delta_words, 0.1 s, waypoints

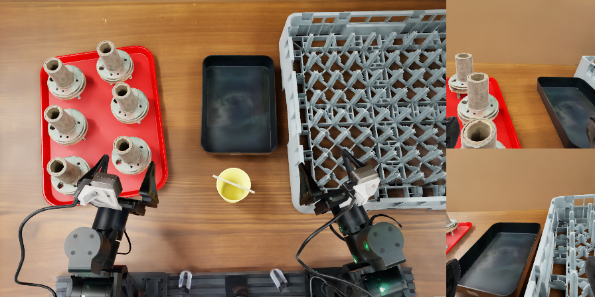R 202 713 196, -34 4 94, 93 16 33, 95. L -185 713 191, 20 6 98, 97 -12 -19, 95. Camera 909, 0 95 30, 100 0 0

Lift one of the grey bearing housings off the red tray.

L left 2 up 3 away 4 tipnear 2 close 19
